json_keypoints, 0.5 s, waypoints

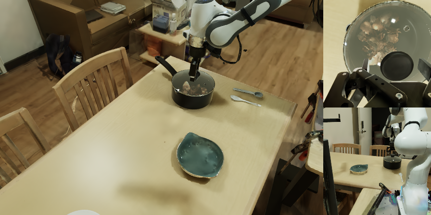R 679 149 129, -1 0 -100, -22 97 0, 88. Camera 359 1027 800, 35 -63 -69, -86 -50 2
{"arm": {"points": [680.3, 149.4, 249.0, 691.4, 96.8, 128.9, 667.3, 201.7, 129.0]}}

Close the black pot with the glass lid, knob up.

{"arm": {"points": [676.6, 151.4, 304.0, 688.3, 98.4, 184.2, 664.6, 203.0, 183.7]}}
